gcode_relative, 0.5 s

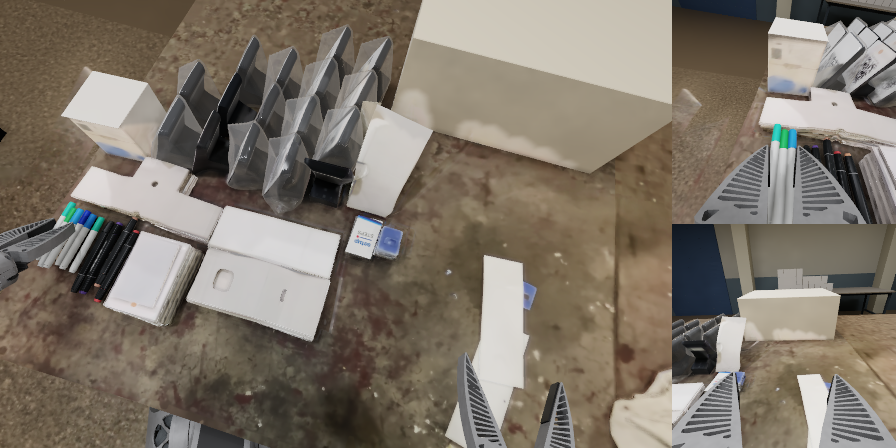R 329 -458 224, 87 -32 -37, -36 -93 -5, 119. L 644 287 71, 68 -28 -68, -30 -95 10, 33. Camera 386 -205 710, 34 -7 -94, -8 -100 5

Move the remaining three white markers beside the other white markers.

T2 G91 G1 X9.4 Y30.1 Z-25.8 A0.0 B0.0 C0.1 S26.6
